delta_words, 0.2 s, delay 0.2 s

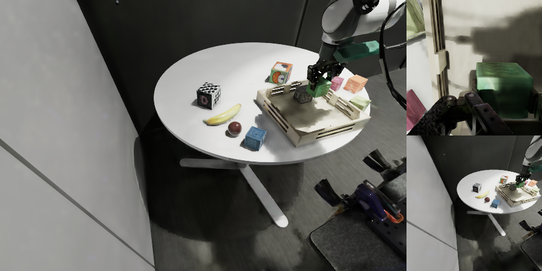R 409 430 650, 2 100 0, -97 2 -25, 52. Camera 534, -5 71 70, 100 7 0

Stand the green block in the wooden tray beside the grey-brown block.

R left 1 down 54 near 9 ccw 1 tipleft 1 close 40
